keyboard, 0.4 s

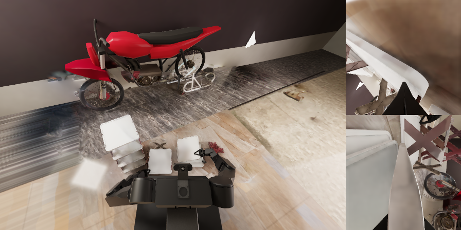R 258 1293 557, -90 42 8, -42 -91 1, 12. L -209 1393 415, 56 67 49, -80 59 11, 0. Camera 1420, 2 77 64, 100 -2 0

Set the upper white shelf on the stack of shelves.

R> d8 f11 s1 q1 l11 z25
